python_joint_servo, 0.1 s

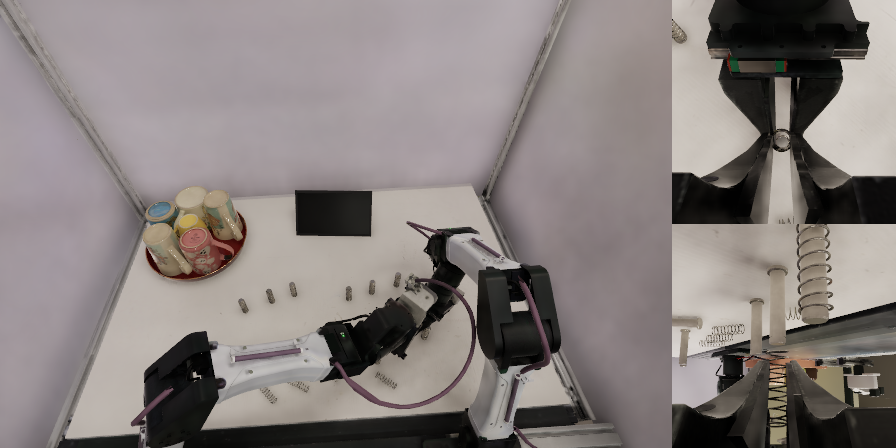R joints 1 108 74 -77 -22 47, 239 -211 78, -32 37 -87, -76 -65 0, 14. L joints -71 115 84 0 -18 -11, 229 -200 118, 55 -64 -53, -76 -65 1, 15. Camera -105 -46 859, 66 -1 -75, -5 -100 -3
right.servo_j([0.023, 1.881, 1.298, -1.337, -0.377, 0.812])
right.gripper.move(0.014)
left.servo_j([-1.232, 2.001, 1.461, -0.003, -0.315, -0.186])
left.gripper.move(0.015)

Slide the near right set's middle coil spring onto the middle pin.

right.servo_j([0.025, 1.890, 1.301, -1.344, -0.380, 0.812])
right.gripper.move(0.000)
left.servo_j([-1.230, 1.998, 1.460, -0.010, -0.307, -0.190])
left.gripper.move(0.013)
